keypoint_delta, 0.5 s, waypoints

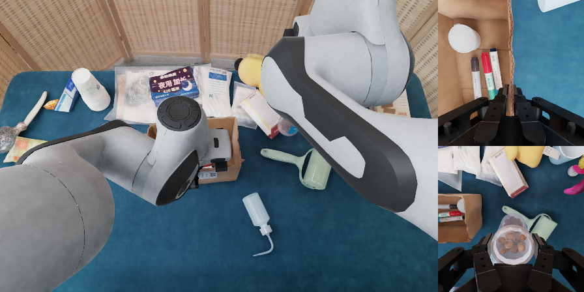R 175 578 317, 0 100 -1, 99 0 11, 53. L -58 745 220, 0 100 0, 10 0 -100, 4. Camera 872, 1 93 36, 100 -1 0

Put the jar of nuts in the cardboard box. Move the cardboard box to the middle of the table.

R500501501539500505460500496 L500503501504499475499499525
